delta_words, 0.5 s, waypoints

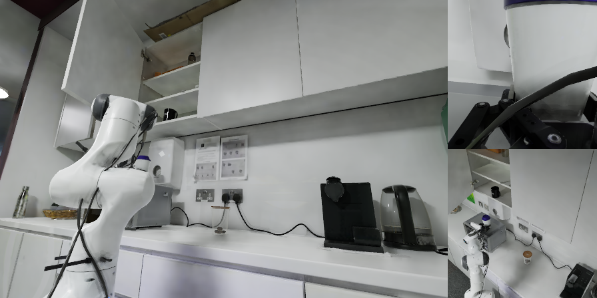R -516 -187 1358, 36 1 93, 93 -1 -36, 72. Camera 130, -1 -26 97, 100 -3 0

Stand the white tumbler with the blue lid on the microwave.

R left 1 down 13 near 7 tipaway 1 ccw 1 close 40
